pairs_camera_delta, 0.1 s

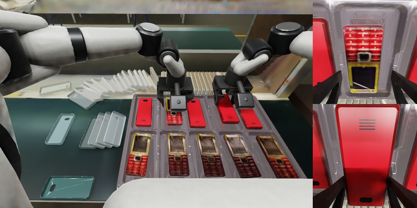R 241 -8 548, 0 69 72, -100 -1 1, 55. L 59 -1 536, 1 69 72, -100 0 1, 66. Base. Camera 500, 0 -70 -72

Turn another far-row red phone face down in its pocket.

R: position x=+1 y=+1 z=+1 grip=-10 | L: position x=+1 y=+1 z=+4 rotation rx=+0.7 ry=-0.1 rz=+0.2 grip=+1 | base forward=+0 left=+0 turn_left=+0.0
